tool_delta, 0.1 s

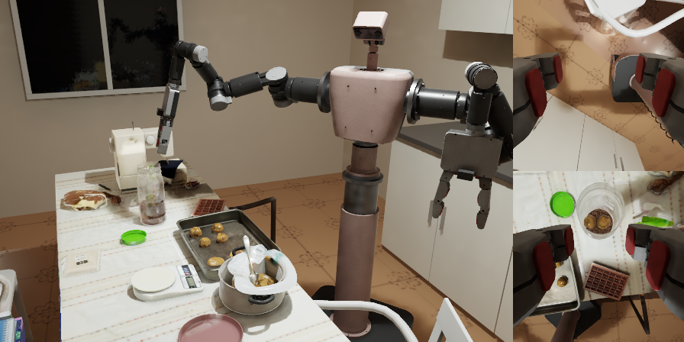R -398 556 1798, -25 97 -6, -24 0 97, 78. L 602 595 1214, 0 100 1, -83 -1 56, 106. Base. Camera 885, 0 34 94, 100 0 0

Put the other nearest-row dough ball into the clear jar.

R500500500500500500501 L500500500 B500500500
